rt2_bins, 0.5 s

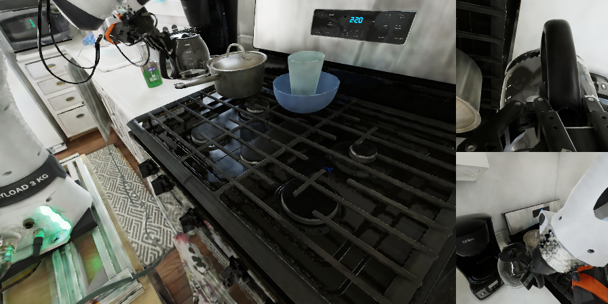R 469 279 159, 49 6 -87, -18 98 -4, 29. Camera 130 -511 367, 43 66 -62, 78 -62 -13

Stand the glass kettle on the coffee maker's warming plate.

0 133 135 121 127 129 128 254
